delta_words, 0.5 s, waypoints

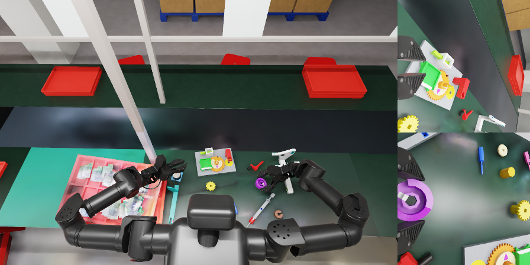R 334 1257 435, -49 87 -6, -12 0 99, 64. L -110 1145 514, 67 53 53, 62 0 -79, 19. Camera 1319, -2 85 53, 100 2 0

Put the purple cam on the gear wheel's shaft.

R left 53 up 35 away 32 cw 12 close 40 L right 0 open 1
